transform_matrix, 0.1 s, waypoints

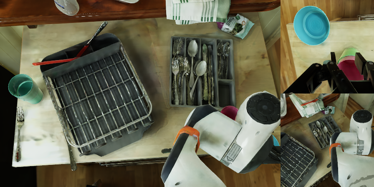R 379 -327 179, 4 -24 -97, -16 96 -24, 36. Camera 188 -22 1022, 30 5 -95, 17 -99 0
matrix: -0.986 -0.162 0.045 0.379 -0.168 0.956 -0.241 -0.327 -0.004 -0.245 -0.970 0.179; gripper: 0.036

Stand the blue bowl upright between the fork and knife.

matrix: -0.972 -0.227 0.064 0.357 -0.236 0.937 -0.260 -0.349 -0.001 -0.268 -0.964 0.164
